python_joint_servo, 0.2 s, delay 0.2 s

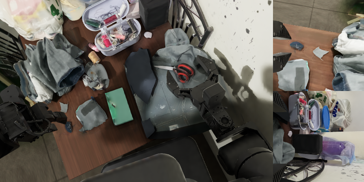R joints 49 -9 -7 -147 -11 17 3, 381 -240 146, 96 13 -24, 13 -99 0, 108. L joints -109 75 -120 -132 166 14 75, 328 238 99, -1 0 -100, 29 -96 0, 31. Camera 142 -61 854, 26 0 -97, -32 -94 -8
right.servo_j([0.853, -0.157, -0.116, -2.566, -0.185, 0.288, 0.054])
right.gripper.move(0.108)
left.servo_j([-1.900, 1.317, -2.102, -2.301, 2.891, 0.252, 1.302])
left.gripper.move(0.031)

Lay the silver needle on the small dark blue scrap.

finish()
